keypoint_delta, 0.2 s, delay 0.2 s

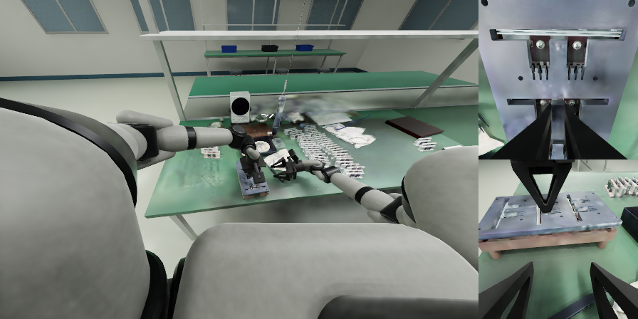R 177 518 425, -96 26 -5, -6 0 100, 58. L 59 506 393, 0 100 0, -98 0 -20, 12. Base. Camera 566, 0 72 70, 100 0 0

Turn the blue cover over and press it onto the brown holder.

R500500500500500495500500504 L504501497510500502487500496 B500500500
